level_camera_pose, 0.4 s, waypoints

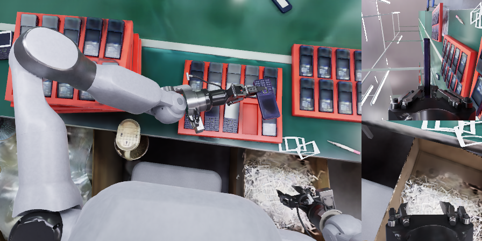R 393 995 -9, -14 92 37, 97 6 21, 63. L 252 740 290, 97 6 22, -6 100 -1, 11. Camera 942, 0 97 25, 100 0 0
R598749248486592537597506521063 L563685323597506522494600499011

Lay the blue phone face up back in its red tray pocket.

R591708260485592537597507522063 L563685322597506522494600499000
